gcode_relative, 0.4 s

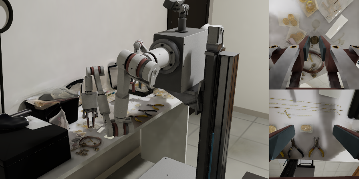R 453 -253 100, 1 0 -100, 7 -100 0, 76. L 406 261 53, 0 1 -100, -61 -79 0, 20. Camera -754 1447 865, 55 -76 -34, -81 -58 0

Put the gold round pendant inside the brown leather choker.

T1 G91 G1 X0.0 Y0.0 Z0.0 A0.0 B0.0 C0.0 S78.2
T2 G91 G1 X-7.9 Y10.9 Z12.9 A-0.4 B0.1 C4.6 S13.4
